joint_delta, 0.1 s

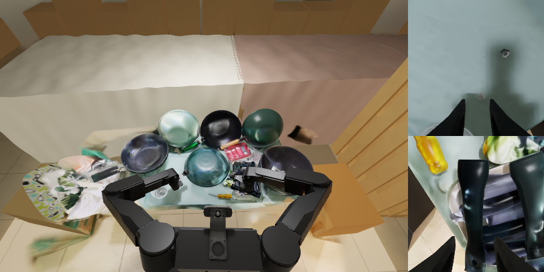R joints -77 45 107 -101 -71 10 66, 387 -196 90, 0 0 -100, 95 -32 0, 42. L joints 62 -47 -94 92 69 1 -66, 408 239 30, 2 -2 -100, -76 -65 0, 26. Camera -107 37 1171, 64 2 -77, 2 -100 -1

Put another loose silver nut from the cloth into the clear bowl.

R500500500500500500500501 L490506494488497494507501
